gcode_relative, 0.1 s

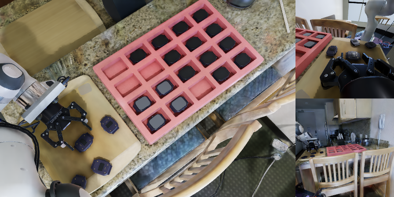R 476 168 39, -56 -69 -46, -78 62 2, 78. Camera 308 -38 848, 35 0 -94, 0 -100 0

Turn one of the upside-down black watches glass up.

G91 G1 X0.0 Y0.0 Z0.0 A0.0 B0.0 C0.0 S77.2
